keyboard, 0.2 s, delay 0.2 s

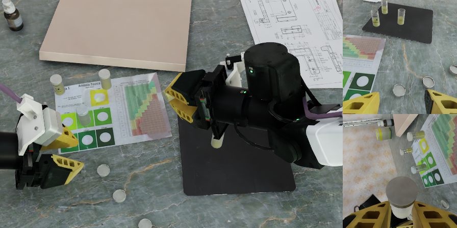R 9 573 413, -83 36 42, 27 93 -26, 19. L -153 626 334, 87 45 21, 27 -7 -96, 43. Camera 711, 1 83 55, 100 -1 0

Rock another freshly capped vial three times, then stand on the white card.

R> i19 q8 l10 x19 L> a1 f7 s3 q1 x1
